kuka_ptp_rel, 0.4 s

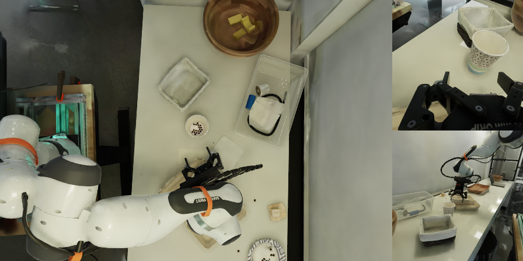R joints -25 41 6 -99 37 98 23, 533 -16 105, -26 78 -57, 91 40 12, 88. Camera 528 -14 1133, 1 8 -100, 100 -6 0

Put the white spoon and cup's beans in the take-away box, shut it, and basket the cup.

PTP_REL {A1 -1.02, A2 -5.60, A3 0.32, A4 -11.65, A5 12.56, A6 8.15, A7 2.83}
GRIP(87.8)
